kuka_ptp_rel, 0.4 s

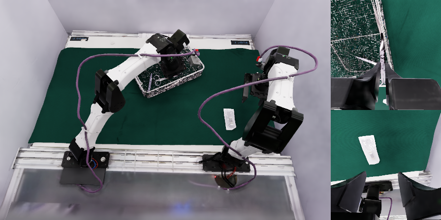R joints -23 84 73 -69 -3 -13, 236 -405 147, 18 -2 -98, -17 -99 -1, 64. L joints -46 138 142 -74 1 28, 370 -52 130, 23 -26 -94, -94 -30 -15, 9. Camera -185 -47 869, 45 1 -89, 3 -100 0

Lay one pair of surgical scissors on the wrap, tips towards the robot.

R: GRIP(64.2)
L: PTP_REL {A1 -2.73, A2 1.15, A3 1.01, A4 -1.19, A5 2.43, A6 13.30}
L: GRIP(0.0)
